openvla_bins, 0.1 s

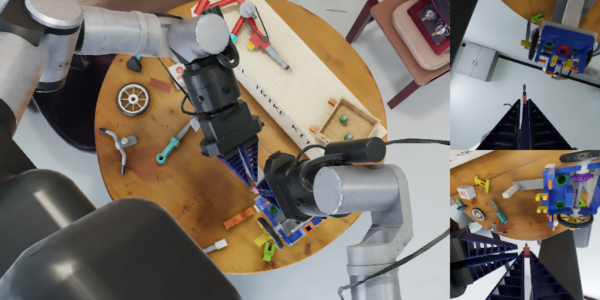R 68 72 1059, -39 2 92, 45 88 17, 10. L 47 53 1071, 34 87 36, 79 -47 39, 14. Camera 1312, 0 -16 -99

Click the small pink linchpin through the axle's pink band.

128 128 128 128 128 128 0 127 126 127 128 128 128 33
